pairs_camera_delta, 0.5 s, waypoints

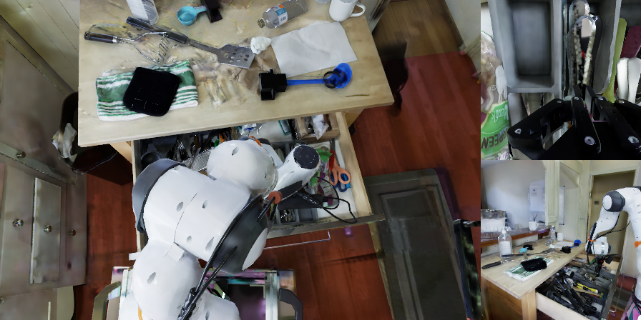R 160 103 1100, -2 32 95, -100 6 -4, 13. Camera 933, 0 -31 -95

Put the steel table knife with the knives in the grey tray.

position x=+4 y=+0 z=+0 rotation rx=+1.4 ry=+0.7 rz=-0.4 grip=-13
